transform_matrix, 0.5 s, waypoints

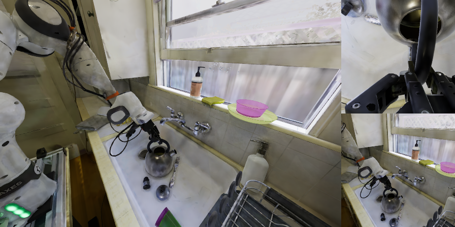R 522 -38 42, 35 -39 -85, 64 77 -9, 19. Camera 238 -462 500, 58 67 -46, 76 -65 1
matrix: -0.688 0.637 0.349 0.522 0.512 0.766 -0.389 -0.038 -0.515 -0.089 -0.852 0.042; gripper: 0.019

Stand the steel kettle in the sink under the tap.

matrix: -0.694 0.629 0.350 0.525 0.508 0.773 -0.380 -0.037 -0.510 -0.086 -0.856 0.044; gripper: 0.000
